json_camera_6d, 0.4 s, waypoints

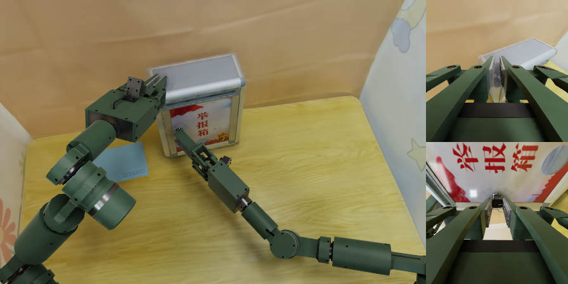R -76 -7 938, -66 -66 37, 0 49 87, 21. L -116 -128 821, 26 -47 84, 96 25 -15, 9. Camera 953, 0 -50 -87
{"right": {"position": [-0.076, -0.007, 0.938], "rotation": [0.754, -0.570, 0.328, -0.004, 0.494, 0.869], "gripper": 0.021}, "left": {"position": [-0.116, -0.128, 0.821], "rotation": [0.143, -0.844, -0.517, 0.955, 0.255, -0.151], "gripper": 0.009}}

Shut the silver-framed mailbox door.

{"right": {"position": [-0.078, -0.009, 0.939], "rotation": [0.753, -0.569, 0.329, -0.005, 0.495, 0.869], "gripper": 0.019}, "left": {"position": [-0.116, -0.128, 0.821], "rotation": [0.143, -0.844, -0.517, 0.955, 0.255, -0.151], "gripper": 0.009}}
